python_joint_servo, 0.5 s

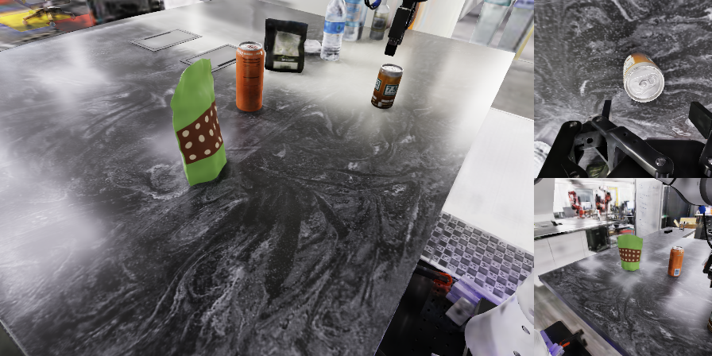R joints -13 5 -30 -106 5 113 -56, 450 -388 148, 4 0 -100, -17 98 0, 89. Camera 215 469 425, 43 -63 -65, -80 -60 5
arm.servo_j([-0.231, 0.093, -0.515, -1.855, 0.092, 1.967, -0.977])
arm.gripper.move(0.089)

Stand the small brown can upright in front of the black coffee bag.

arm.servo_j([-0.229, 0.101, -0.516, -1.810, 0.056, 1.899, -0.947])
